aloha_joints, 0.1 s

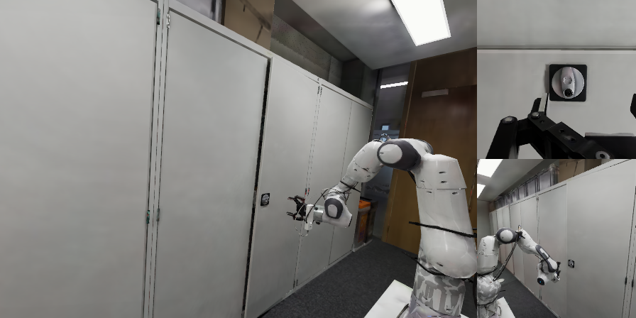R joints 11 11 -22 -139 149 117 -70, 657 -23 470, 95 30 -4, 4 1 100, 87. Camera -48 903 835, 80 -59 -9, -58 -81 9
[0.190, 0.197, -0.380, -2.427, 2.595, 2.038, -1.230, 1.00]

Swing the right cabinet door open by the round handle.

[0.197, 0.238, -0.364, -2.405, 2.672, 1.993, -1.262, 1.00]
